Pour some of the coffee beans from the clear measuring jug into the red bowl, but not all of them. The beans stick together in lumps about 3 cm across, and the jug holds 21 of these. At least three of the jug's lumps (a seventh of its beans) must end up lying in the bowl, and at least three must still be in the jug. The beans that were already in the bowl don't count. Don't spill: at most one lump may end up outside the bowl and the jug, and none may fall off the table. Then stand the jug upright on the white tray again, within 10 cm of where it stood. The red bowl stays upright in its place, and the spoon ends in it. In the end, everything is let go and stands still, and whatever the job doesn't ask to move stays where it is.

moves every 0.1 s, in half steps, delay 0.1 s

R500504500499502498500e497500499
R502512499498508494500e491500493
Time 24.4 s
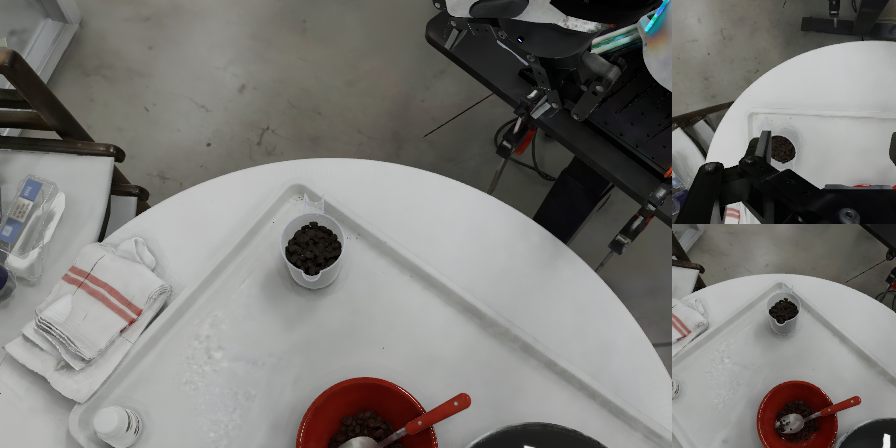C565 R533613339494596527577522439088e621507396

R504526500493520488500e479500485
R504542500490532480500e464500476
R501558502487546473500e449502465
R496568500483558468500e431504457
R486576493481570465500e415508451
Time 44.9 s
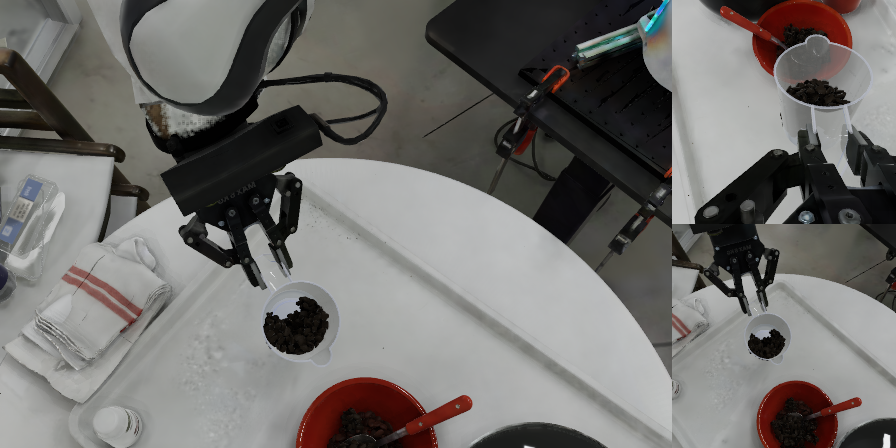C565 R483660312530579446413499450025e560539368

R515530589482540488490
R511528575485534491490
R513538585486538493490
R513542590484542493490
R511540573487536495490
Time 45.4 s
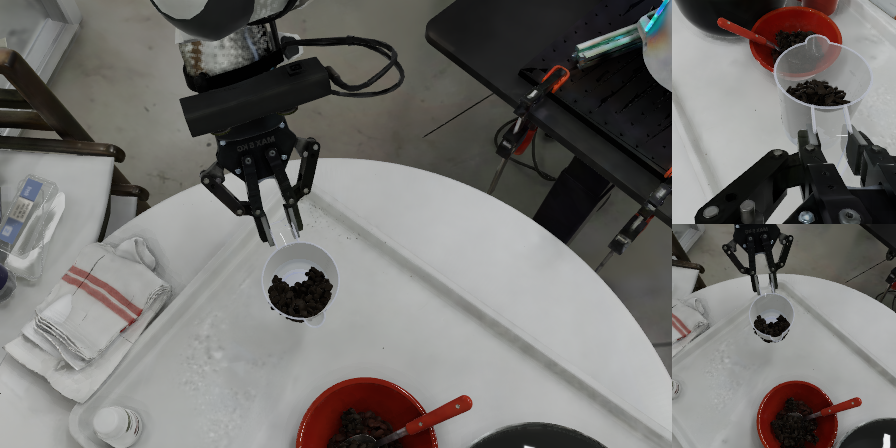C565 R485662324523570432405500468025e559536375

R513550579487538495490
R513556583485542495490
R510552572490538496490
R513566575488538496490
R511578573488538496490
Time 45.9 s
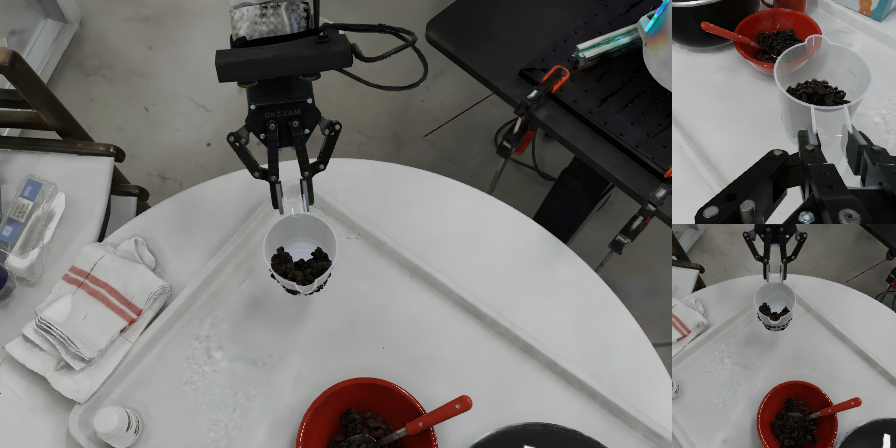C565 R487667335509561421401500488025e558536382

R509586570488536496490
R507606564490530496490
R505622554492524497490
R501606539496518495490
R498596527498512494490
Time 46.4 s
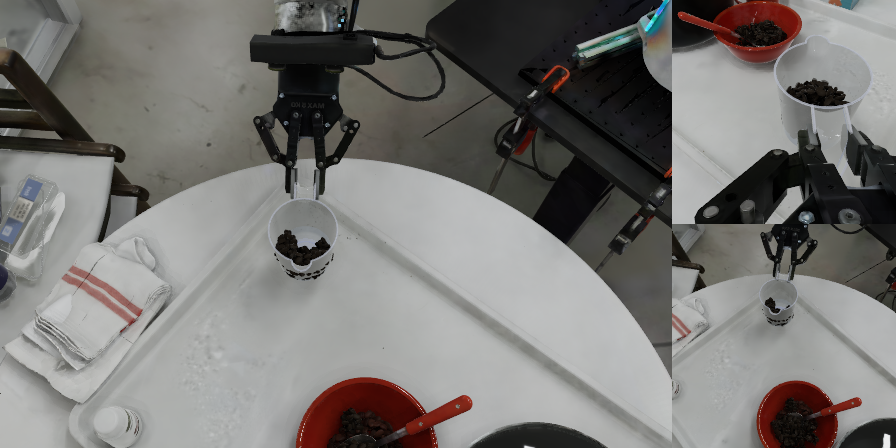C565 R490678343496554416400500505025e554540387

R491582521498508496490
R485570517501506497490
R484564519501506497490
R485556521501506497490
R486550525501506497490
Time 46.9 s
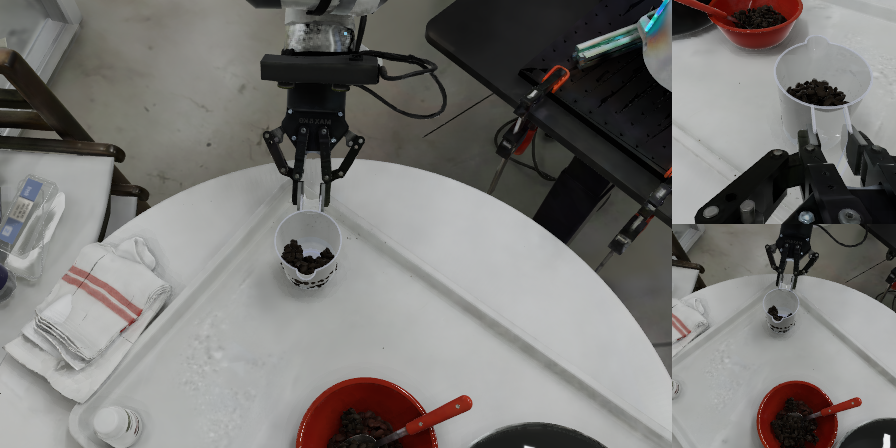C565 R491685343495553415400500506025e551545387

R488544524501506497490
R490542523501506497490
R491540525501506497531
R491540525500506496531
R492538523500506496530
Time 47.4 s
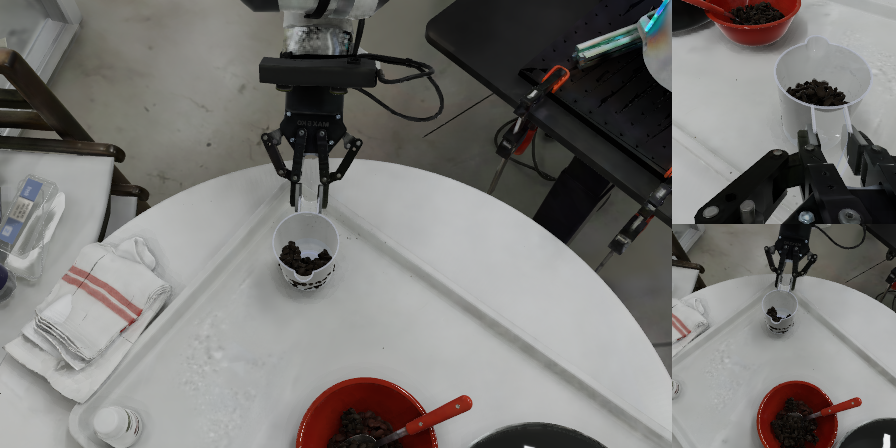C565 R490687344494553415400500507029e550547387

R496530517501504497521
R499518507501502497513
R500506500
R500496496
R500492496
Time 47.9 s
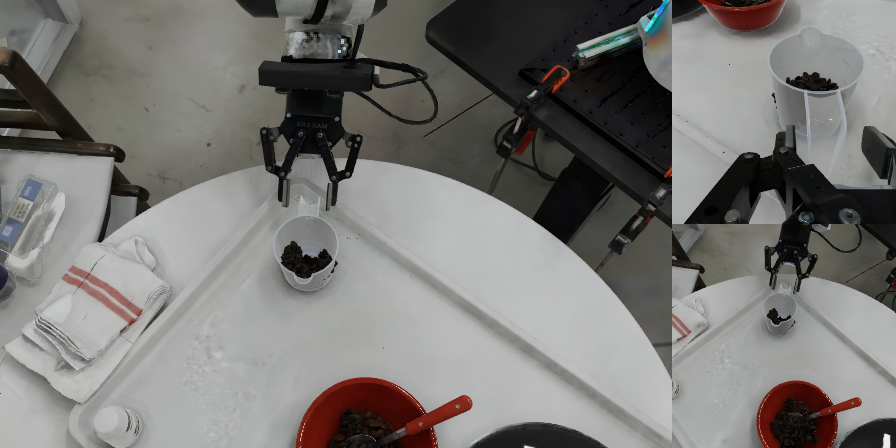C565 R489692346493553416400502509055e547551389

R503492497
R506494498
R506494498
R504494500
R505494502
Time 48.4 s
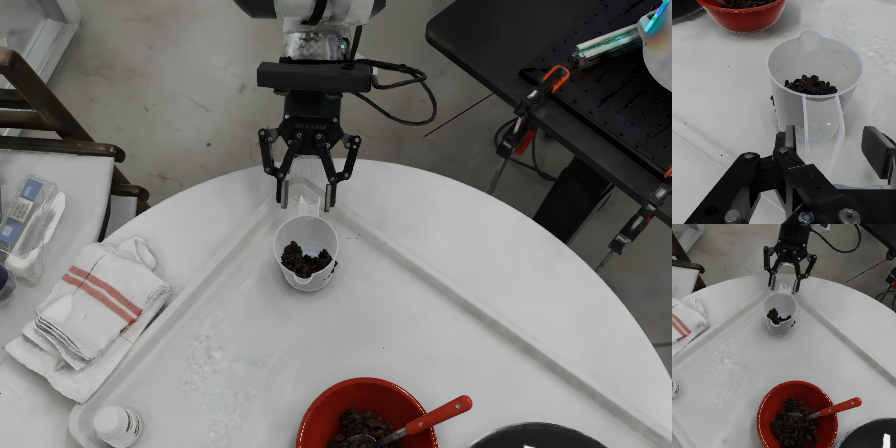C565 R489692346493553416400501509055e547551388

R504486516502500499533
R504478526502500499533
R508458546500500500530
R514442561499500498521
R518424570499500498512
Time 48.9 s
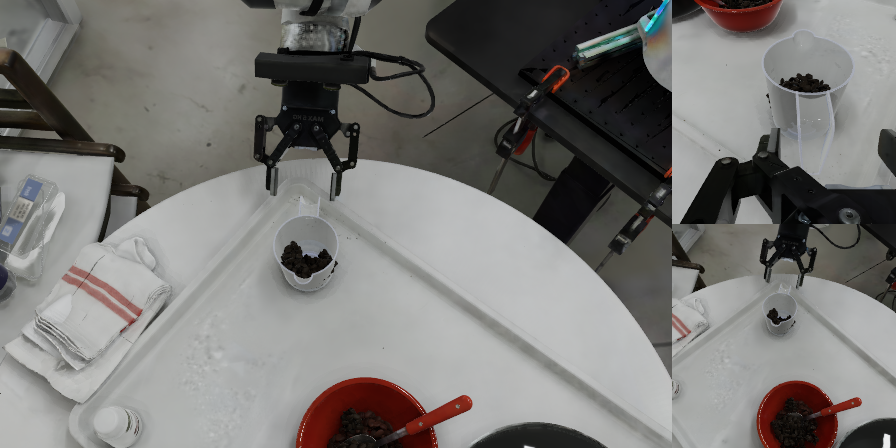C565 R488689349492554416400501509080e548549389

R520412574
R521414563
R521424550
R521448530
R521472515
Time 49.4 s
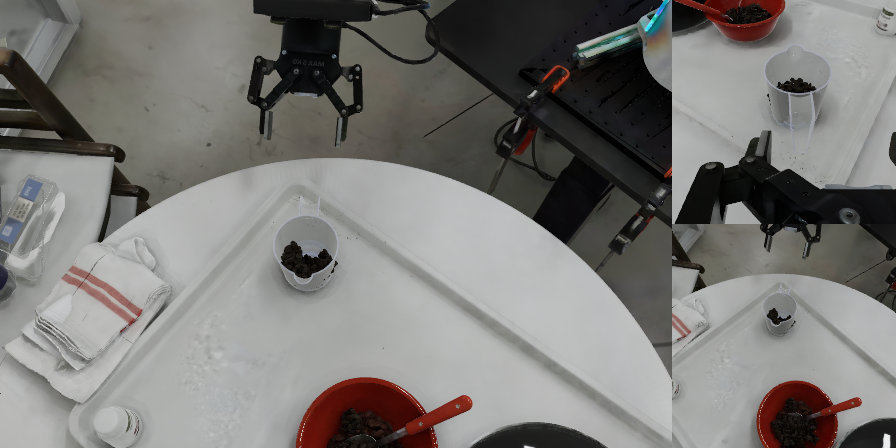C565 R488676361491554416401500510088e554540392

R519488505
R518498501
R516500502
R514498503
R510498503
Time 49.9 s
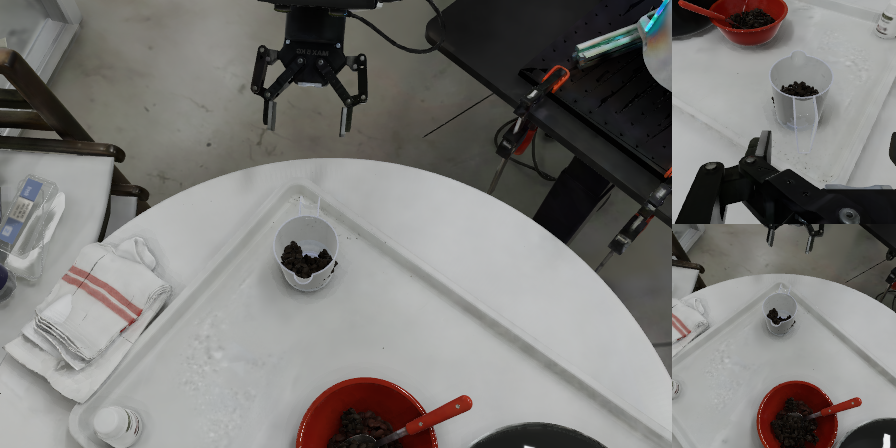C565 R490674361492554416401501510088e555538393

R503496503
R501494502
R498496501
hold
hold
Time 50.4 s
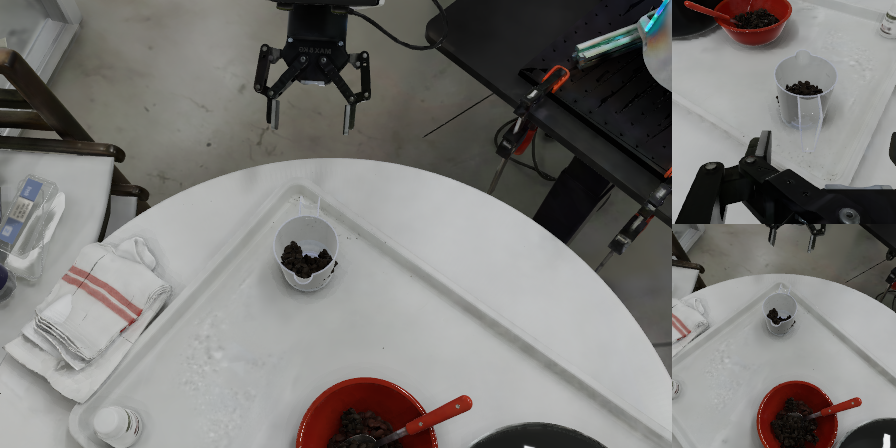C565 R491674362493553416400501509088e556538394

hold
hold
hold
hold
hold
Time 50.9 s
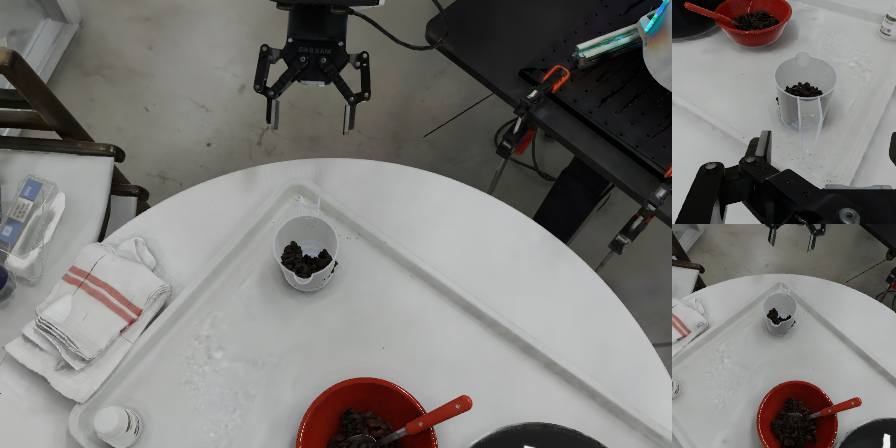C565 R491674362493553416400501509088e556538394

hold
hold
hold
hold
hold
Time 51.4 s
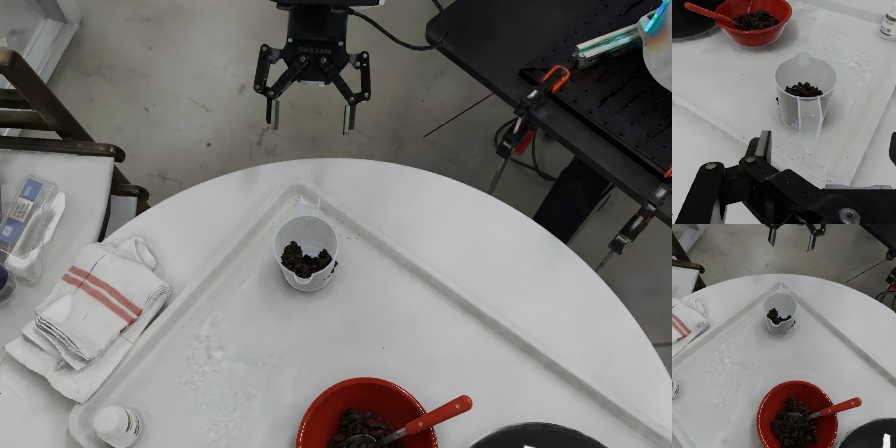C565 R491674362493553416400501509088e556538394

hold
hold
hold
hold
hold
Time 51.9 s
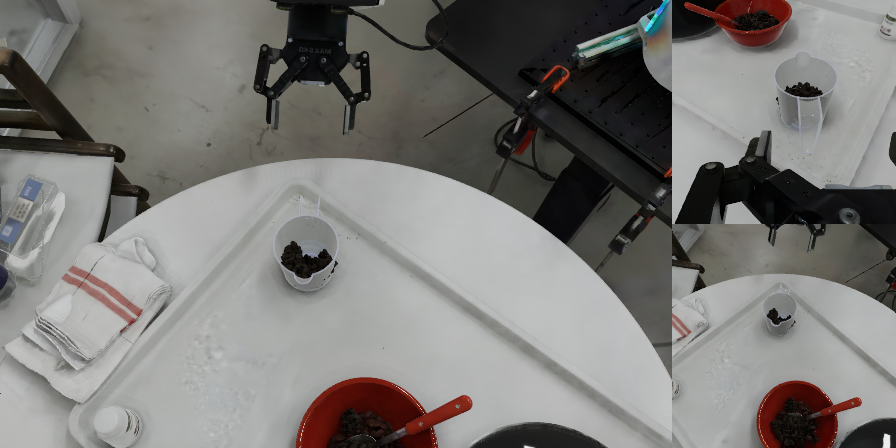C565 R491674362493553416400501509088e556538394

done
